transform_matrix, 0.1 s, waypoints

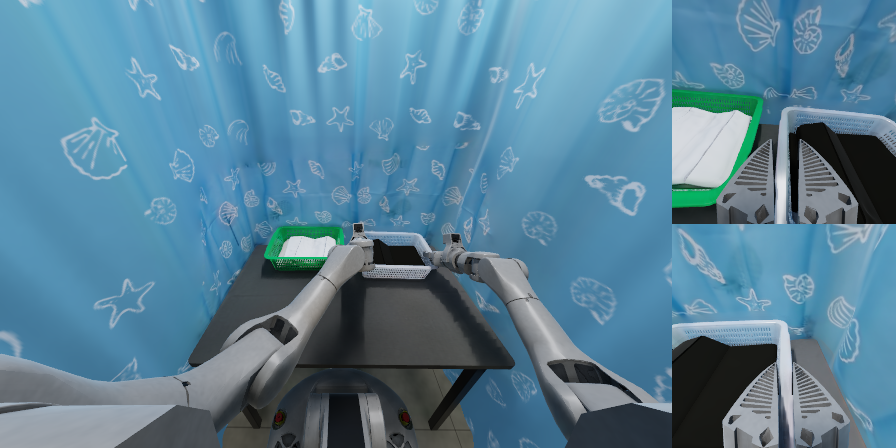R 581 -401 89, 84 0 -55, -3 -100 -5, 24. L 589 -76 128, 84 -8 -54, -3 -99 10, 43. Base. Camera -117 23 656, 86 0 -51, 0 -100 0
right matrix: 0.545 -0.030 0.838 0.581 -0.060 -0.998 0.003 -0.401 0.836 -0.052 -0.546 0.089; gripper: 0.024
left matrix: 0.548 -0.030 0.836 0.589 0.070 -0.994 -0.081 -0.076 0.834 0.103 -0.543 0.128; gripper: 0.043
base: 0.000 0.000 0.000

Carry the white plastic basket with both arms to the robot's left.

right matrix: 0.543 -0.032 0.839 0.580 -0.073 -0.997 0.009 -0.401 0.836 -0.066 -0.544 0.089; gripper: 0.000
left matrix: 0.551 -0.032 0.834 0.586 0.069 -0.994 -0.083 -0.079 0.831 0.104 -0.546 0.115; gripper: 0.045
